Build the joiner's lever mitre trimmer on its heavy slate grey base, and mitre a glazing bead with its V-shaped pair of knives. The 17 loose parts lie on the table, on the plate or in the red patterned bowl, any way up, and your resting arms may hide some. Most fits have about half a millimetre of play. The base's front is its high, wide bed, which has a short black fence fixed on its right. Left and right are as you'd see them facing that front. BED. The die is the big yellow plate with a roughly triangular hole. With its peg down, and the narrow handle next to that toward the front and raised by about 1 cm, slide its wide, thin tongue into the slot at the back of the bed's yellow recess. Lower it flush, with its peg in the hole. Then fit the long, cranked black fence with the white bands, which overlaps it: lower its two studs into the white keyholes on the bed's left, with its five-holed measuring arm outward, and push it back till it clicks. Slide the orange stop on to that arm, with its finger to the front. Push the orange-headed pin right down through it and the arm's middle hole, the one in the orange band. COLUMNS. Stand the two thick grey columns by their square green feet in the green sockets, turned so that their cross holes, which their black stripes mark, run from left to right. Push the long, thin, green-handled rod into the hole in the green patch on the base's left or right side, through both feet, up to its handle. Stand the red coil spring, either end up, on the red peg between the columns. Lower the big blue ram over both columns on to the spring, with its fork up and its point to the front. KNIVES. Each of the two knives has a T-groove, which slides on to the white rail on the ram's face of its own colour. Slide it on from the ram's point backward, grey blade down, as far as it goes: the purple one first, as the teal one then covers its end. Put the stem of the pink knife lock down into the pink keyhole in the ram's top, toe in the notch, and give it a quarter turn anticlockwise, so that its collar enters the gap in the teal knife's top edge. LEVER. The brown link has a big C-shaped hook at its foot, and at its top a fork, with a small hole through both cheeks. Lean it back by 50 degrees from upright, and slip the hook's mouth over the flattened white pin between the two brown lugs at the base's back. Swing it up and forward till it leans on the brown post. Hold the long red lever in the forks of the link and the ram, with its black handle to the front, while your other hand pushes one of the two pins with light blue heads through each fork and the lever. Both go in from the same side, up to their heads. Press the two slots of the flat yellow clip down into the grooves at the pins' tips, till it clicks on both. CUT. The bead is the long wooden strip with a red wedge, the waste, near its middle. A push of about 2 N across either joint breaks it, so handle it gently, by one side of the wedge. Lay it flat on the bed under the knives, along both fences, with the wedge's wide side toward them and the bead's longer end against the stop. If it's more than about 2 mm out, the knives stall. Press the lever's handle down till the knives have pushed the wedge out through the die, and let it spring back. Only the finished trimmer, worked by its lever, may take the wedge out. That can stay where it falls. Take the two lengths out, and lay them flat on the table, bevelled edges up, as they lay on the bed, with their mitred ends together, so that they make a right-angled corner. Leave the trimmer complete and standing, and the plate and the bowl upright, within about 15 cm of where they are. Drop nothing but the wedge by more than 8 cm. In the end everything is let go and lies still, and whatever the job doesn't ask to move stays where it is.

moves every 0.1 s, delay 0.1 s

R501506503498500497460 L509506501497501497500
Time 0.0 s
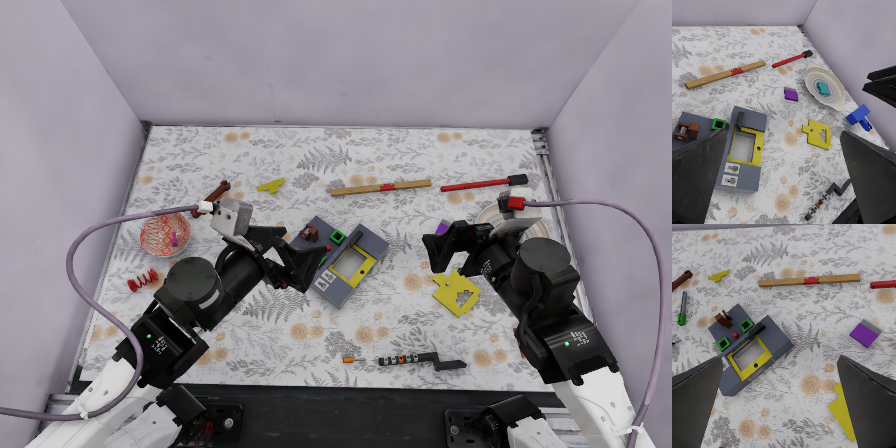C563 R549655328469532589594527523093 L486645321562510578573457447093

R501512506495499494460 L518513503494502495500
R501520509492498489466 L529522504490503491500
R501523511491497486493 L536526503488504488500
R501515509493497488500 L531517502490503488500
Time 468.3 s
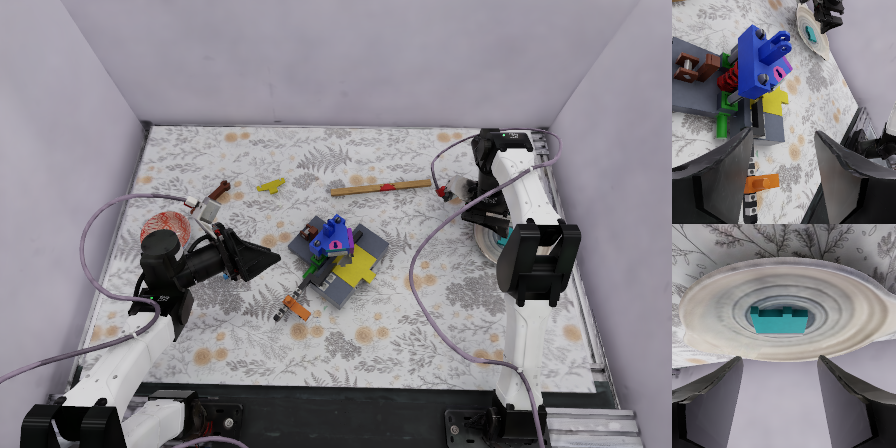C563 R600712359525596488542500591061 L469680329583517554548429449051

R501514499501500501505
R502516498
R502515499
R503512501
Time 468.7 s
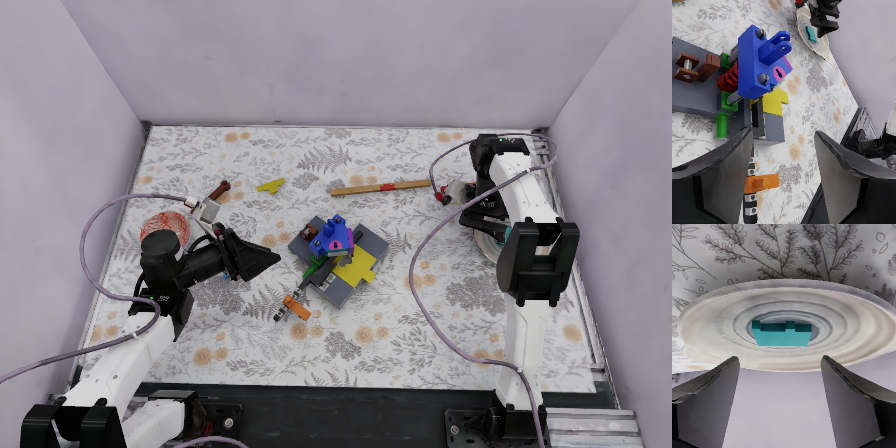C563 R600717358525596487542501591066 L469680329583517554548429449051

R503508501
R504506501
R504506500
R505506499
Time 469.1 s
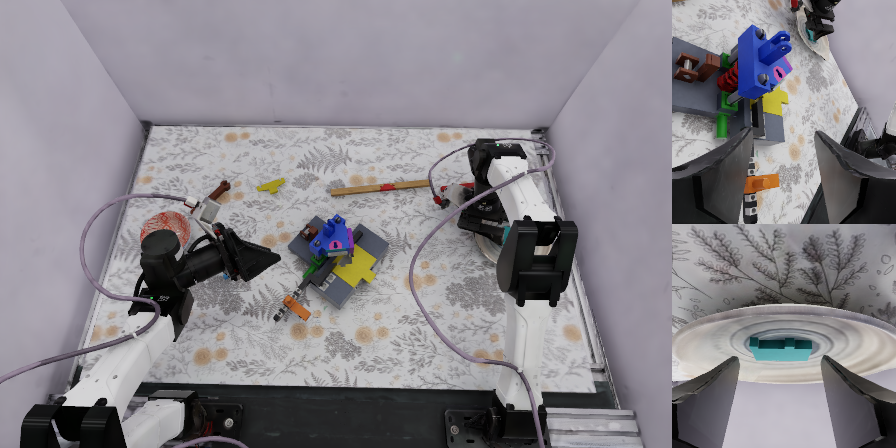C563 R600720358525596488542501591066 L469680329583517554548429449051

R504505499
R504504499
R504502500
R503501499
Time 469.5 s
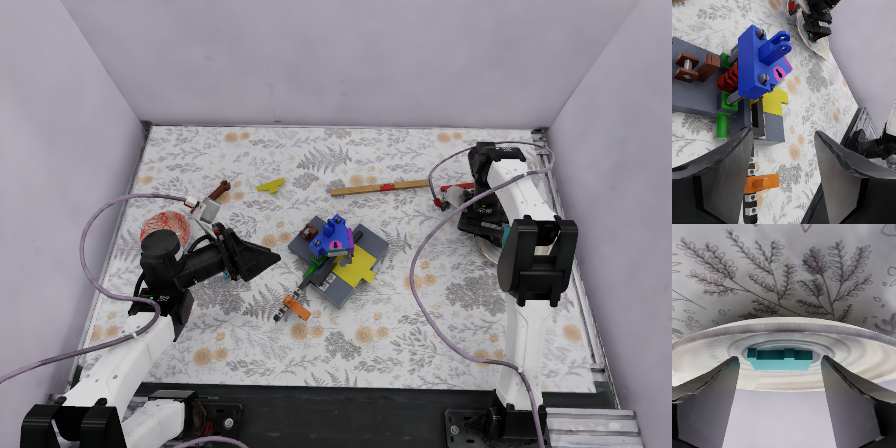C563 R601723358525596488542501591066 L469680329583517554548429449051

R503500499
R503499498
R503498498
R503498498
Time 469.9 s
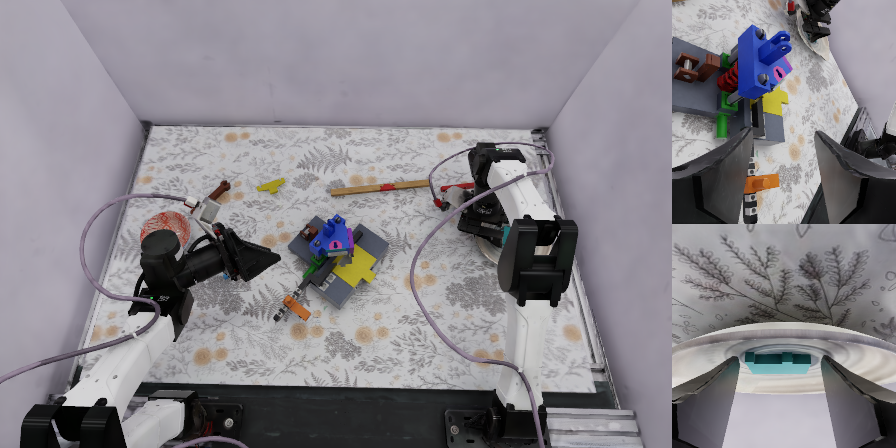C563 R601723358525596488542500591066 L469680329583517554548429449051

R503498498
R502497498
R501496500
R500496501
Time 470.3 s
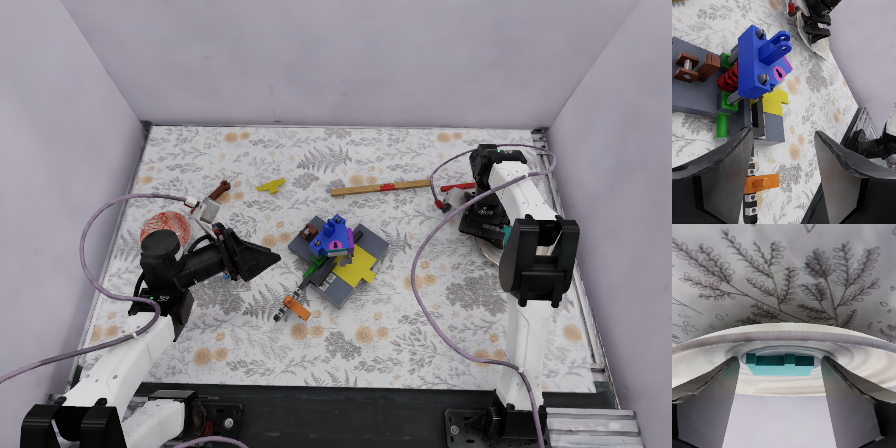C563 R601724357525596488542501591066 L469680329583517554548429449051

R499497501
hold
hold
R500502499
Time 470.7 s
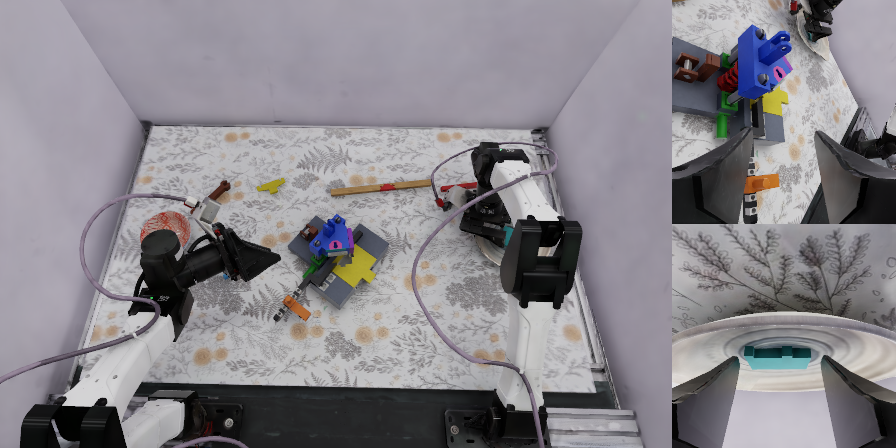C563 R602722358524596489542499591066 L469680329583517554548429449051

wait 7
R499502499
R499503499
R499503499
R499502500
hold
hold
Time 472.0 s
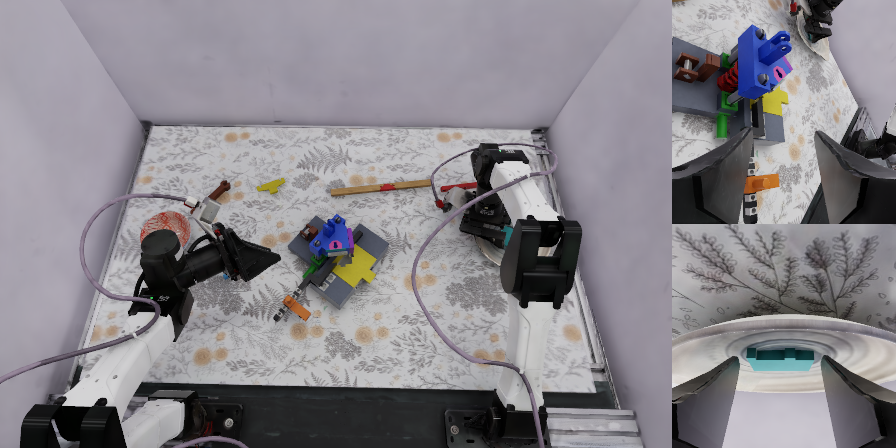C563 R601723357524596489542500591066 L469680329583517554548429449051

R499501501500500500460
R499501501500500500460
R500501500500500500460
R500501500500500500460
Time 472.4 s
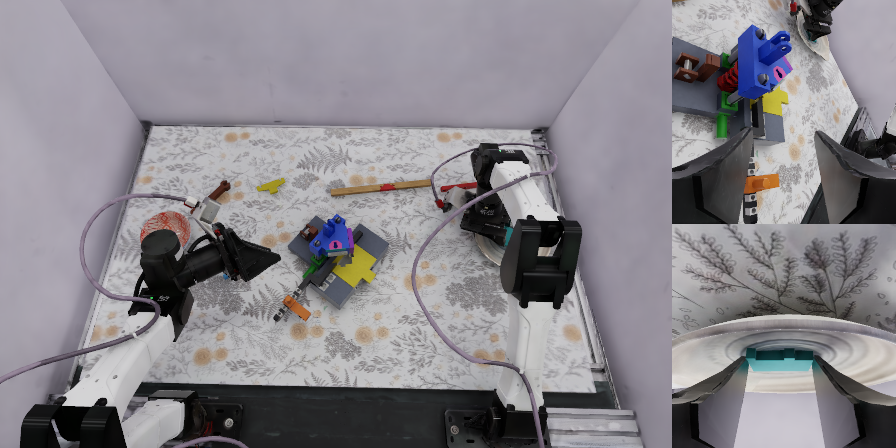C563 R601723357524596489542500591052 L469680329583517554548429449051

R500500500500500500460
R500501500500500500460
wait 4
R500495500
R500490500
R500484500
R500478500
R500472500
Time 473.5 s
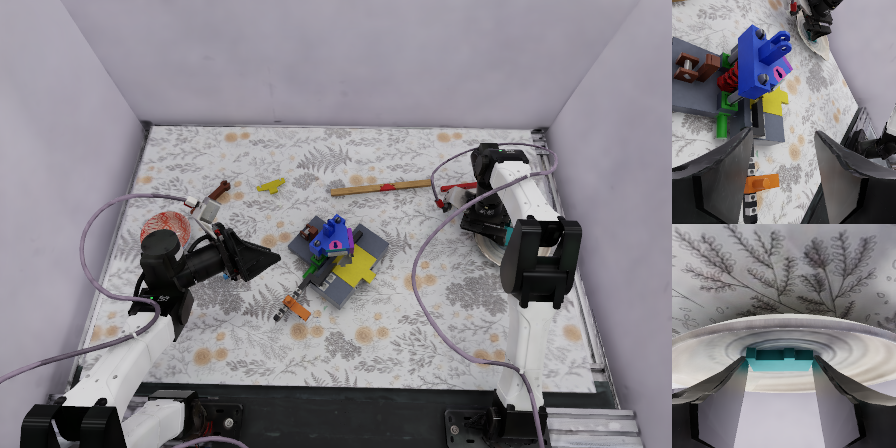C563 R601722358524596489542500591052 L469680329583517554548429449051

R500469499
R500468497
R500467495
R496466495
